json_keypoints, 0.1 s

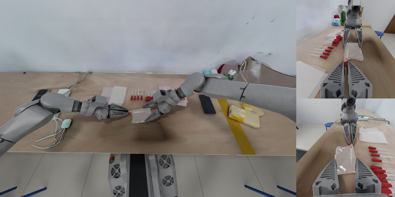R 328 -88 21, 0 72 -69, 100 1 0, 80. L 359 32 22, 5 -78 -62, -100 -6 0, 13. Base. Camera 79 -75 566, 55 -7 -83, -16 -99 -2
{"right": {"points": [329.0, -174.5, 103.9, 278.2, -88.3, 20.7, 378.6, -87.7, 20.6]}, "left": {"points": [353.6, 125.8, 96.4, 343.2, 30.9, 21.9, 375.7, 32.9, 21.9]}, "base": [0.0, 0.0, 0.000]}

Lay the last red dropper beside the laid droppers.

{"right": {"points": [328.9, -174.6, 103.6, 279.4, -88.4, 20.5, 377.1, -87.7, 20.5]}, "left": {"points": [353.3, 130.9, 96.1, 346.3, 36.3, 21.6, 371.8, 37.7, 21.7]}, "base": [-0.2, 0.1, 0.000]}
